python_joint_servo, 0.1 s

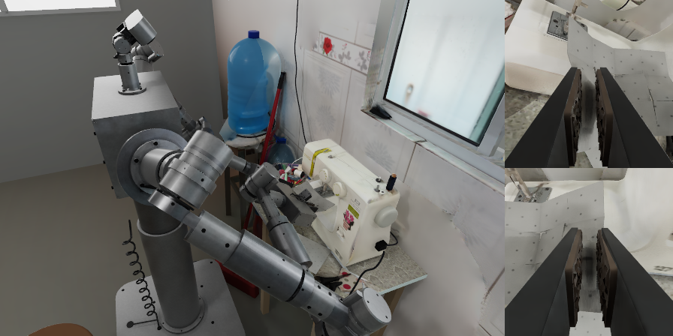R joints 132 -67 -135 -128 9 88 78, 409 -192 158, 79 16 -59, 13 -99 -10, 8. L joints 48 107 -18 -96 25 88 -113, 395 -52 156, 82 -28 -50, -3 -89 45, 8. Camera -45 -804 821, 31 77 -56, 93 -38 0
right.servo_j([2.300, -1.162, -2.365, -2.235, 0.155, 1.544, 1.368])
right.gripper.move(0.008)
left.servo_j([0.830, 1.871, -0.310, -1.683, 0.430, 1.531, -1.979])
left.gripper.move(0.008)

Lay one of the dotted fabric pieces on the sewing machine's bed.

right.servo_j([2.312, -1.151, -2.364, -2.211, 0.162, 1.517, 1.356])
right.gripper.move(0.000)
left.servo_j([0.818, 1.867, -0.325, -1.665, 0.420, 1.516, -1.978])
left.gripper.move(0.000)
